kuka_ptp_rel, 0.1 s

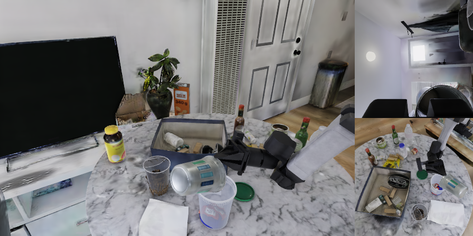R joints 10 141 77 84 -40 113, 513 236 241, 59 76 26, 3 31 -95, 3. Camera 254 615 588, 66 -60 -45, -68 -73 -3

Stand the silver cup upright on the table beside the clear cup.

PTP_REL {A1 0.76, A2 -5.10, A3 -0.57, A4 -12.58, A5 -0.04, A6 -7.17}
GRIP(0.0)
